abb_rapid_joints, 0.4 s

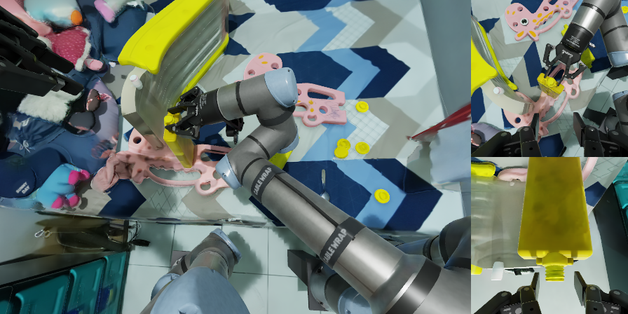R joints -44 -107 -102 -6 130 157, 453 273 343, -3 90 -44, -100 -2 2, 48. L joints -45 -86 -57 -132 73 101, 406 352 564, 16 -26 -95, -83 -55 1, 48. Camera 208 76 810, 30 4 -95, 5 -100 -3
T_ROB_R: MoveAbsJ [-44.2,-107.1,-102.2,-5.6,130.1,157.0], vmax, fine, tool0;
T_ROB_R: g_MoveTo 48.2;
T_ROB_L: MoveAbsJ [-45.3,-85.8,-56.7,-131.6,73.0,101.1], vmax, fine, tool0;
T_ROB_L: g_MoveTo 47.7;

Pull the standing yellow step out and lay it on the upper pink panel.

T_ROB_R: MoveAbsJ [-43.8,-107.9,-101.8,-5.1,129.8,157.3], vmax, fine, tool0;
T_ROB_R: g_MoveTo 47.7;
T_ROB_L: g_MoveTo 48.0;
